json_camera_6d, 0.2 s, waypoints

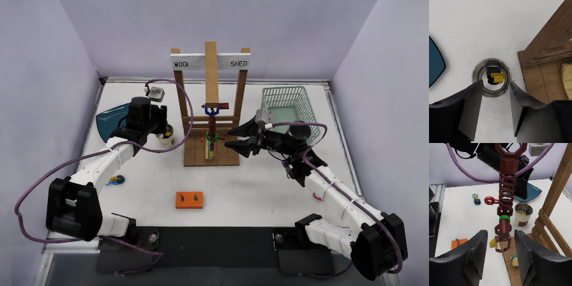R 48 -16 768, -97 -22 8, 23 -86 45, 34. L -200 -81 953, 18 -42 89, 98 15 -13, 33. Camera 956, 1 -51 -86
{"right": {"position": [0.048, -0.016, 0.768], "rotation": [0.031, -0.452, -0.891, 0.232, -0.864, 0.447], "gripper": 0.034}, "left": {"position": [-0.200, -0.081, 0.953], "rotation": [0.083, -0.896, -0.437, 0.980, 0.153, -0.127], "gripper": 0.033}}

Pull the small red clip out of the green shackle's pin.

{"right": {"position": [0.027, -0.019, 0.786], "rotation": [0.030, -0.499, -0.866, 0.256, -0.834, 0.489], "gripper": 0.034}, "left": {"position": [-0.200, -0.081, 0.953], "rotation": [0.083, -0.896, -0.437, 0.980, 0.153, -0.127], "gripper": 0.034}}
